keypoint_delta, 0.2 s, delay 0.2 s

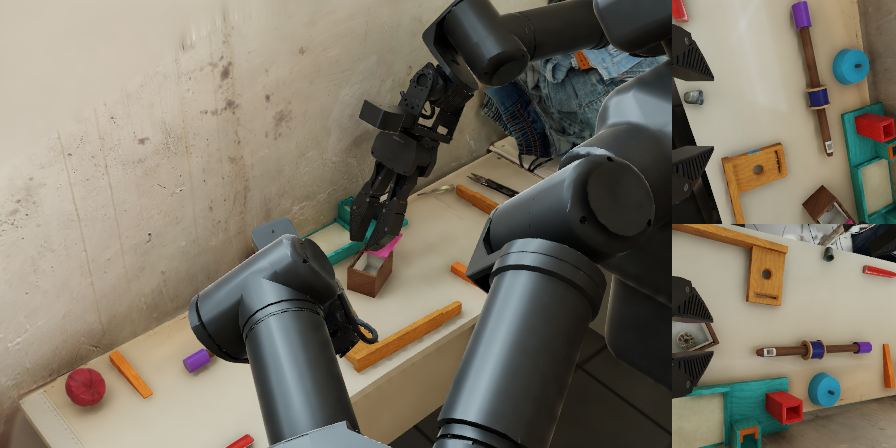R 46 813 1014, -38 86 -33, -65 0 76, 27. L -28 812 768, -5 91 41, 90 -14 40, 61. Camera 904, 0 61 79, 100 0 0

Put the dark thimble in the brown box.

R500500500497500503503500496 L497507485490503497502502492
